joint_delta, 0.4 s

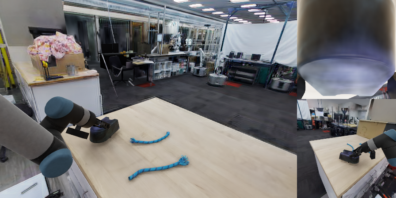R joints -181 -85 147 -196 -70 -201, 453 213 87, 65 33 -69, -46 89 -1, 82. Camera 192 -407 512, 63 67 -39, 74 -67 5

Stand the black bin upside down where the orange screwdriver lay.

R499539514435508507478
